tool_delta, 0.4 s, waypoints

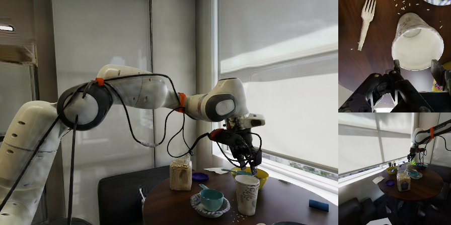R 294 257 689, 26 96 9, -37 1 93, 50. Camera 424, 0 6 100, 100 1 0

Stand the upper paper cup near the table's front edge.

R499504500498502501501
